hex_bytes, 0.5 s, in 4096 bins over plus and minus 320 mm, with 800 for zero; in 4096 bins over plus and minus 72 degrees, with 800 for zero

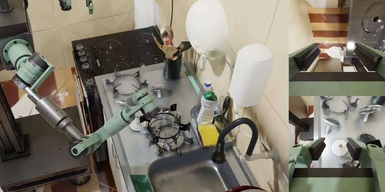R -49 1300 1114, -11 85 52, 98 0 21, 51. L -359 1408 2056, -3 100 -1, 31 0 -95, 75. Camera 1430, 0 74 68, 100 0 0

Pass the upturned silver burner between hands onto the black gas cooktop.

7CA84684F8046AB8087EB800800800800800800000
